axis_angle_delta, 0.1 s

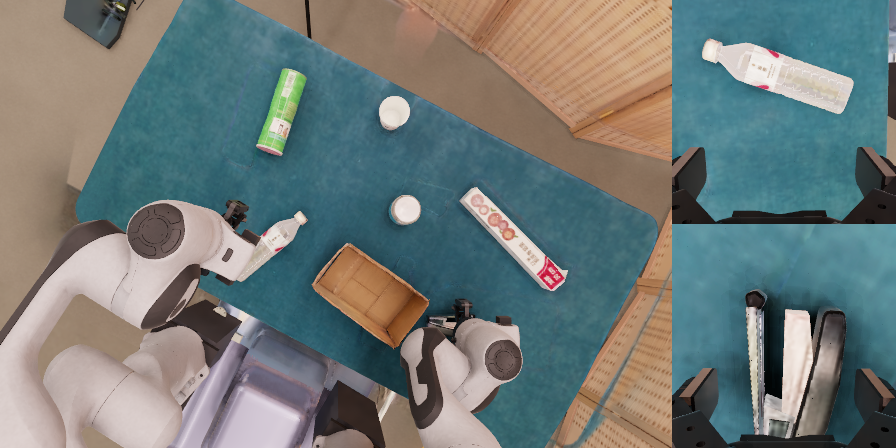R 423 -306 41, 1 0 -100, -86 -51 -1, 78. L 346 232 299, 1 -5 -100, -100 1 -1, 85. Camera 445 51 1196, 3 2 -100, 51 -86 0

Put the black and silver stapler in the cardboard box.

right position: -0.6 0.1 -1.8; rotation: -0.38 0.89 0.25 0.4; gripper: 7.8
left position: 3.4 -2.5 -2.7; rotation: -1.00 0.02 0.07 6.8
